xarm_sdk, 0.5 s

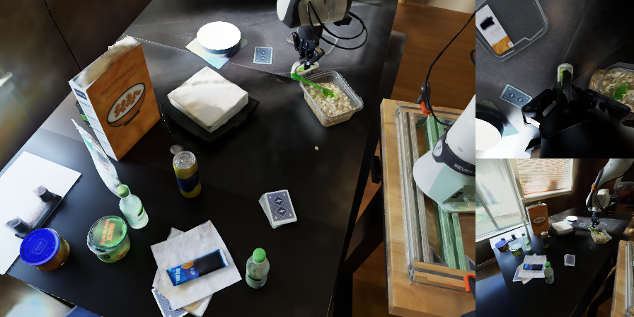R 356 -412 53, -3 1 -100, -65 76 3, 20. Camera 416 534 856, 10 -55 -83, -99 -17 0
arm.set_servo_cartesian([356.0, -412.5, 52.8, 178.5, -0.7, -139.6])
arm.set_gripper_position(198)

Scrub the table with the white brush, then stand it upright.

arm.set_servo_cartesian([359.4, -421.2, 48.0, 180.1, 0.0, -139.6])
arm.set_gripper_position(0)
